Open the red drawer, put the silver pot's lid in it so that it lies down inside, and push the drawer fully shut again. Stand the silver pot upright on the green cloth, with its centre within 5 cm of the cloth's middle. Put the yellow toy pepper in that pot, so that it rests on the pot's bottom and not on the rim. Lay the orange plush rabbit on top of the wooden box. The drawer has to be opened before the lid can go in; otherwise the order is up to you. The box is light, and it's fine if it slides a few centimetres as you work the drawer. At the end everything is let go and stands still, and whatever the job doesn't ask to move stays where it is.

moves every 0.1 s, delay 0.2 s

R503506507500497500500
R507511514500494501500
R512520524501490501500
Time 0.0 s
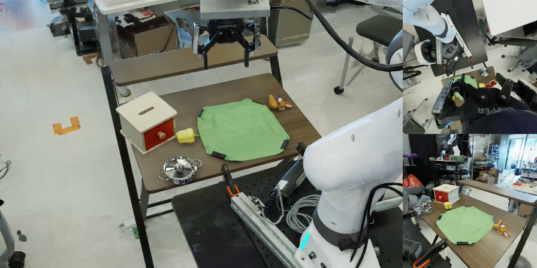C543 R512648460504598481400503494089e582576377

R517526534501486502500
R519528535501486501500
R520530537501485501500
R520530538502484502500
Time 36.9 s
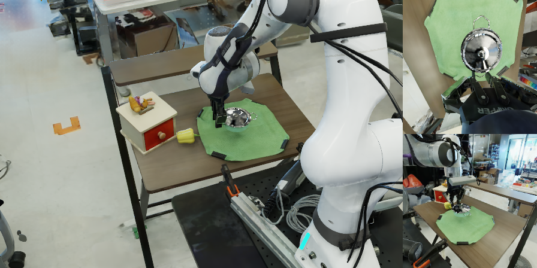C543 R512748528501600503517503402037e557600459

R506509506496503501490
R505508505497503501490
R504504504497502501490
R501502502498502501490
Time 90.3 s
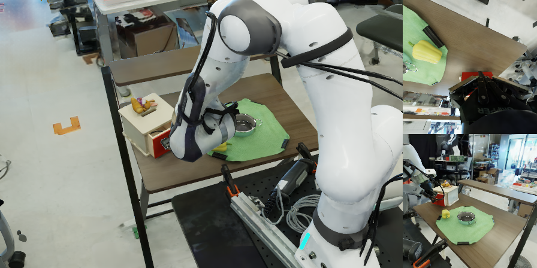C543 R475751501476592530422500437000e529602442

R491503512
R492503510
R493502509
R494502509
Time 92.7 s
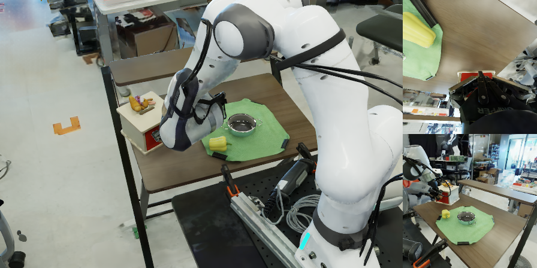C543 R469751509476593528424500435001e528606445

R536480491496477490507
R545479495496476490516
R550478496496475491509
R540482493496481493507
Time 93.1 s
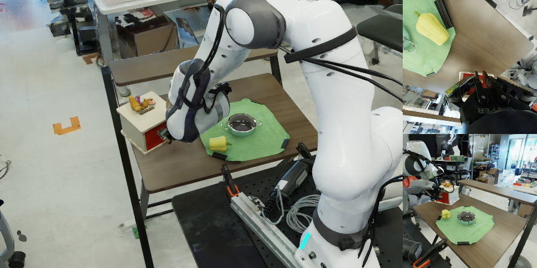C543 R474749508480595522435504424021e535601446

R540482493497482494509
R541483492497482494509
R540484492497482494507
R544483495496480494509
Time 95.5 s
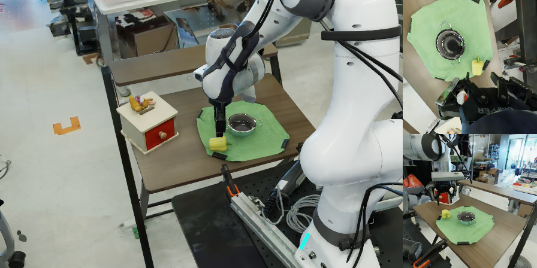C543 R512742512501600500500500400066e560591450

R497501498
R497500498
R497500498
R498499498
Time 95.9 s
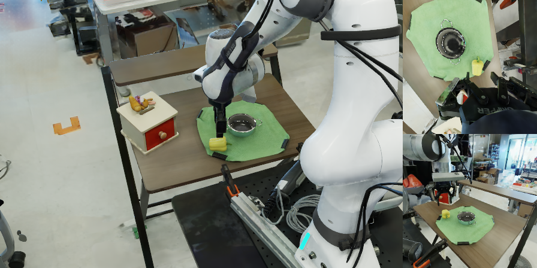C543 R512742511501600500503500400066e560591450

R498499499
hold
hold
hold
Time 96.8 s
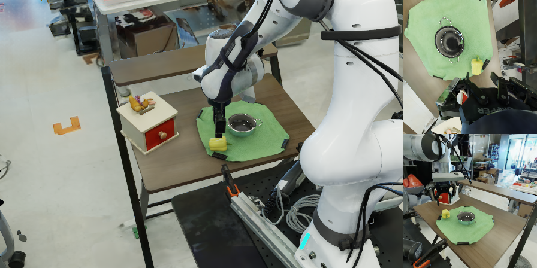C543 R511743511500600499503499400066e559592451

R497533504502504500500
R496528505503504500500
R495522506503503500500
R496518506504502500500
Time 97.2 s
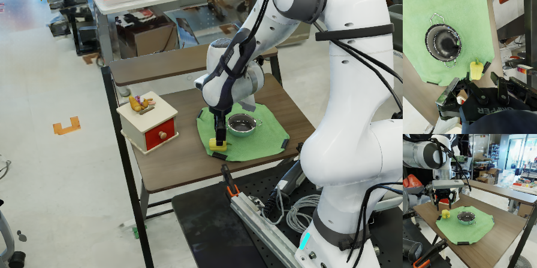C543 R512751510500600497500497400066e558596455

R497514506504502499500
R498513505504501499500
R498512505504501499500
R498513505504501499500
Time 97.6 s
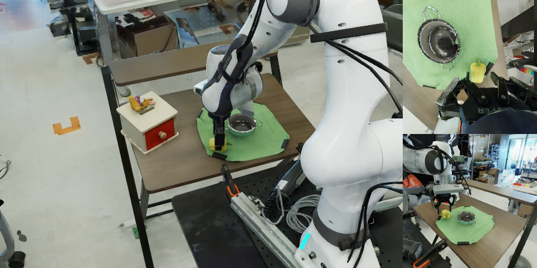C543 R512756510500600497499497400066e556600458

R499511505504501499500
R499508505503501499500
R499506504503501500500
R499503505504501500500
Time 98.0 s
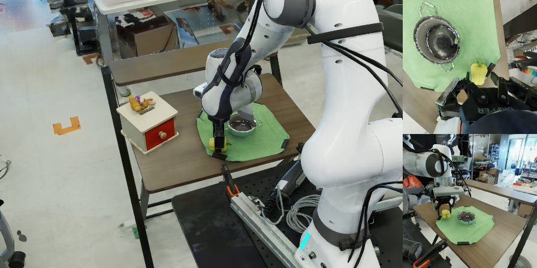C543 R511758510500600497499497400066e555602459

R499502504504501500500
R500502504504501500460
R500502502503501499460
R500502500502501499460
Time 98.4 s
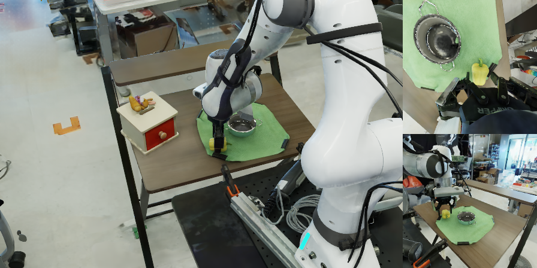C543 R511759511500600498499498400064e555602460

R500501499501501500460
R500500499500501500460
R501500498500500500462
R501500498500500500462
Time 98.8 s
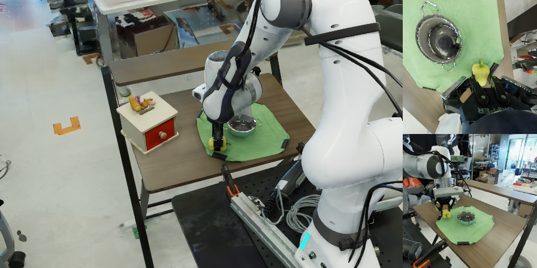C543 R511760512500600500498500400038e554603460

R501500498500500500462
R501500498
R501500498
hold
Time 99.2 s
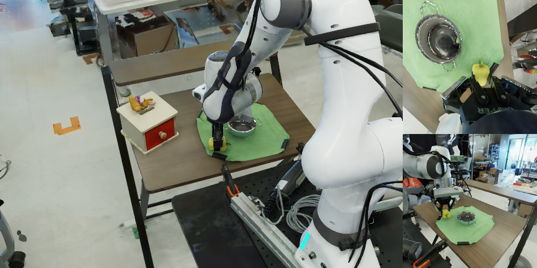C543 R511760512500600500498500400038e554602460

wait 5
R501487499
R501475500
R508461510
R516450520
R525454529
R531462534
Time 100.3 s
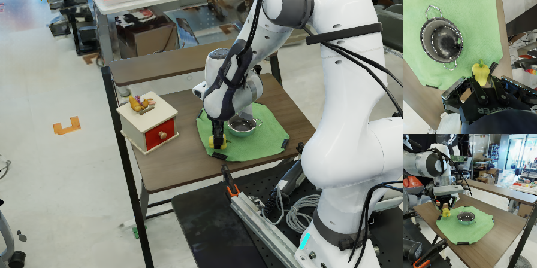C543 R511756513500600502498502400038e555600458

R530473534497499500490
R526482533496498501490
R519487530496498501490
R514489527496498501490
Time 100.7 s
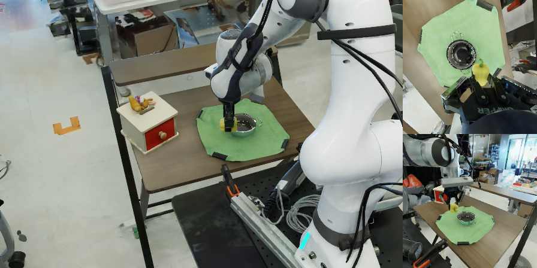C543 R521746522502600503496503400038e561595455

R509491524497498502490
R505494520497498502490
R501496514497498502490
R500500512496498502490
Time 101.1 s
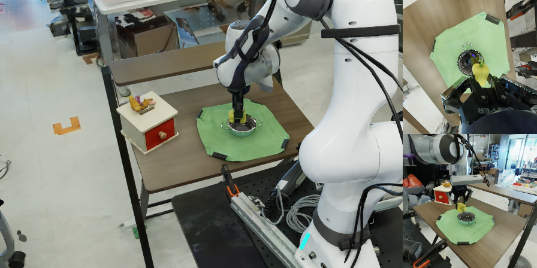C543 R528743529502600503496503400038e565595456

R499502511496498502490
R500504512496498502490
R500505512496498502490
R500505513497499502490
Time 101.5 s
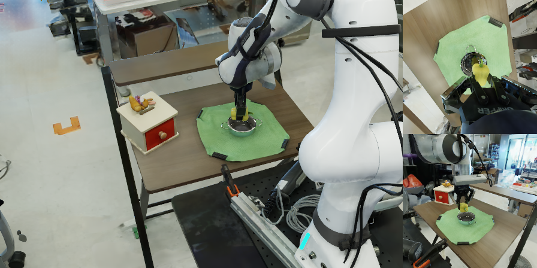C543 R530743532502600503497503400038e565596457

R501504513497499502490
R500503512497498502490
R499501510497498502490
R498500508497498502490
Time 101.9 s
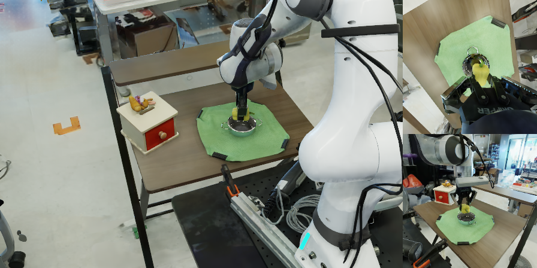C543 R531745533502600502496503400038e566597459

R497499507497498502490
R497499506497498502490
R497499506497499502490
R497499505497499502490
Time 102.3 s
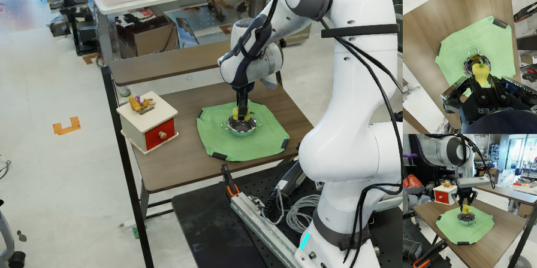C543 R532745534502600502497502400038e566598459

R497500503
R498500501
hold
hold
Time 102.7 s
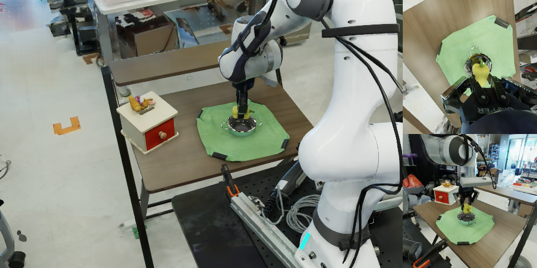C543 R531745536500600500498500400038e567599460

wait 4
R500509498
R499518497
R499518497
R499521500
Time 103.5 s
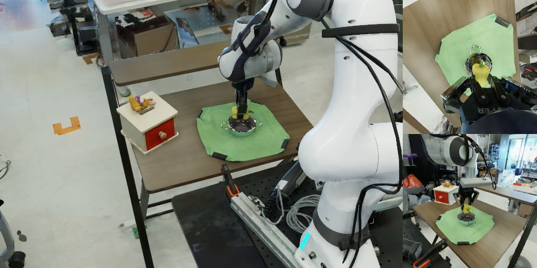C543 R531746536500600499498499400038e567600461

R498521504
R498520506503500500490
R499516507504500500490
R499514508504500499490
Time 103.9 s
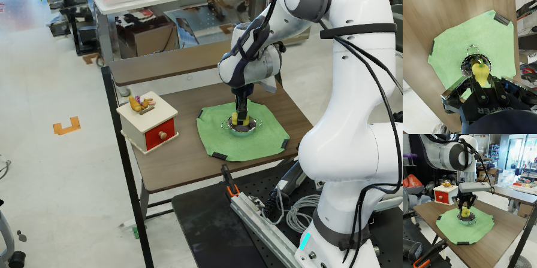C543 R531751533500600497498496400038e567602463

R499513508504500499490
R499512508504499499490
R499513507504500499490
R499513507504500499490
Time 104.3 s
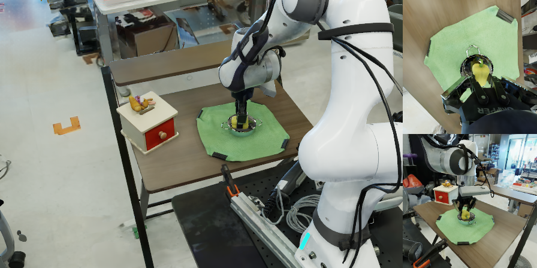C543 R531755533499600496498496400038e566605465

R500513507504500499490
R500510507504500499490
R500507507504499499490
R499504507504499499490
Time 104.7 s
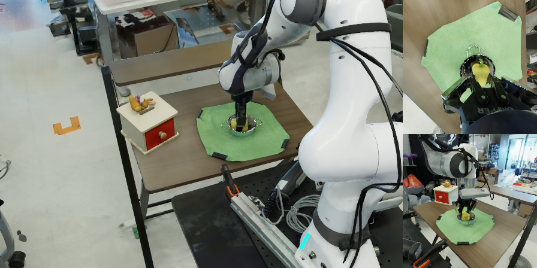C543 R531757533499600496497496400038e566606466

R499503507504499499490
R500502507504499499490
R500502507504499499490
R500503505503500499490
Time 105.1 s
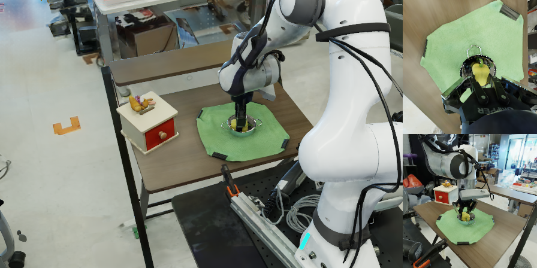C543 R530758534499600497497497400038e566607467

R500502503
R500502501
hold
hold
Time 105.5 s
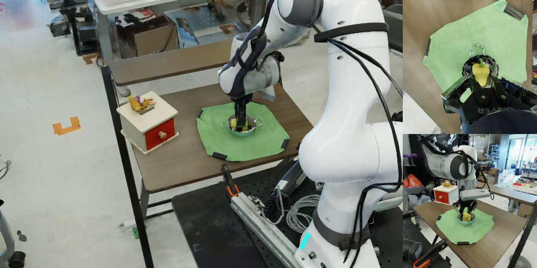C543 R530759535500600499499499400038e565607467

hold
hold
R500500500500500500514
R500500500500500500513
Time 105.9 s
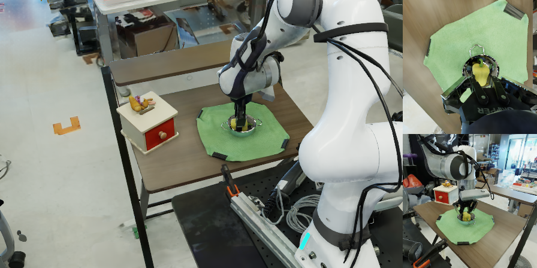C543 R530759535500600500498500400038e565608467

R500500500500500500513
R500500500500500500506
hold
hold
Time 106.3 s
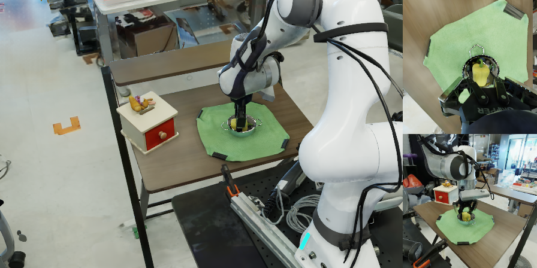C543 R531759535500600500498500400051e565607467

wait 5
R500487500
R500474500
R500459499500500500509
R501446496499500499509
R502439492498500499523
R504437487497500499516
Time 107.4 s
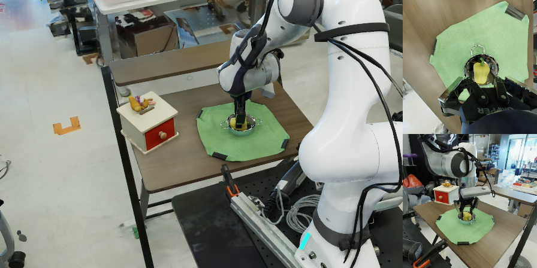C543 R530755538500600502498502400056e565605465

R505441483497500500527
R506446481496500501517
R506463481496500501513
R506477481496499501507
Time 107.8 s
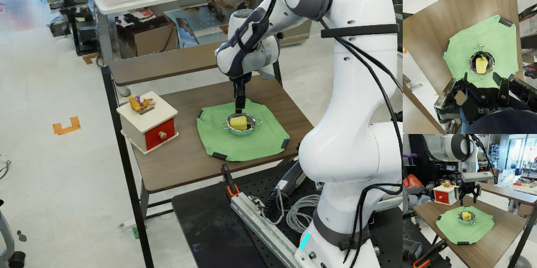C543 R529739540501600504498504400079e566597459

R505489482495499501500
R504495482495499501500
R503495484495499501500
R503495485496499502500
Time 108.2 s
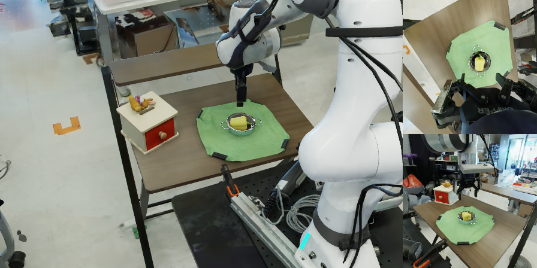C543 R530733539502600504497504400089e567593454

R503494488497498501500
R503494492
R502495495
R500497498
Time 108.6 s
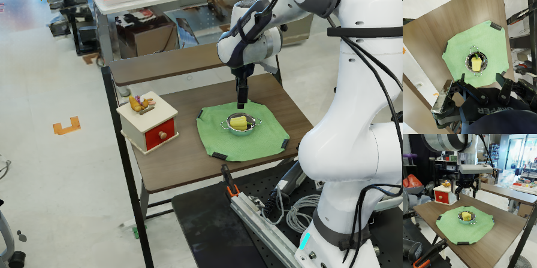C543 R530732536501600500497500400089e568592454

hold
hold
R500502502
R500502502
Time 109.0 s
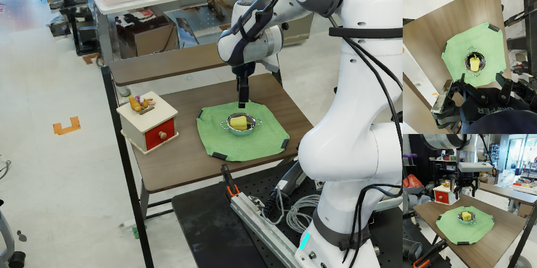C543 R531731535501600500498500400089e568591452

R500502502
R500502502
R500502502
R500502502
R499502502
R499502502
R499502502
R499502502
R499501502
R499501502
R499500503
R499500503
R499500503
hold
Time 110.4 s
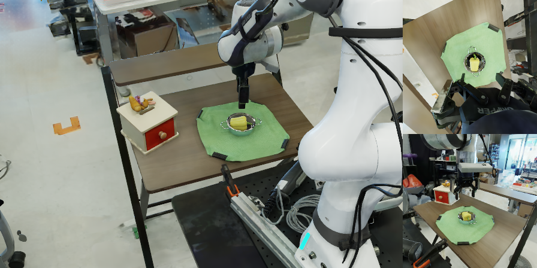C543 R531731535501600500498500400089e568591452

hold
hold
hold
hold
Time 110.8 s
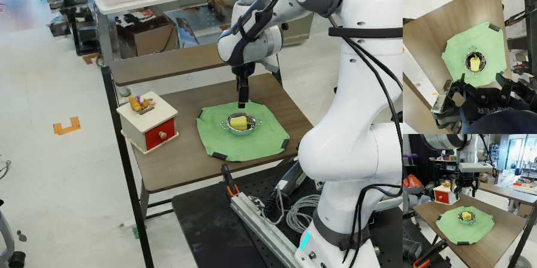C543 R530731535500600500498500400089e568592453

done
